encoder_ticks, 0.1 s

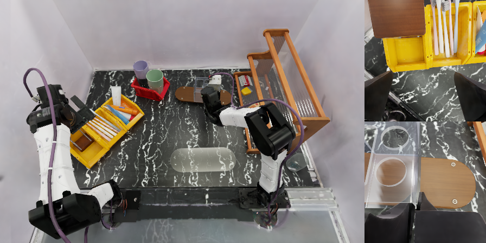R joints 32 114 63 23 36 14, 481 -122 80, 92 -13 -37, -12 -99 5, 4. L joints 22 65 71 -61 -12 -24, 232 422 224, 45 41 -79, 74 -67 8, 89. Camera -123 11 849, 51 2 -86, 0 -100 -2
2408,3343,2770,2312,2457,2203,4,2301,2787,2855,1356,1907,1778,89

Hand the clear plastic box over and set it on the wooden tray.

2407,3350,2755,2356,2463,2230,0,2331,2780,2830,1418,1848,1810,90
